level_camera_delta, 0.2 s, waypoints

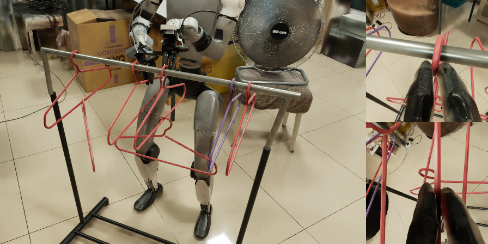R -91 488 975, 19 45 -87, -82 57 11, 6. L -28 402 889, -10 43 -90, -99 5 14, 6. Camera 1317, 3 55 83, 100 -5 0

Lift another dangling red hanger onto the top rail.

R500500500500500500494 L491497503498500501494
